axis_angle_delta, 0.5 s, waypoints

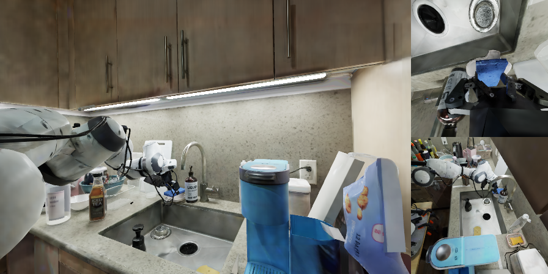R 847 270 50, 48 -10 -87, 29 95 5, 66. Camera 7 -300 388, 92 39 -1, 39 -92 -2

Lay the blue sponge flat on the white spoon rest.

position: 0.2 0.2 -1.0; rotation: 0.22 -0.97 -0.06 0.9; gripper: 2.6
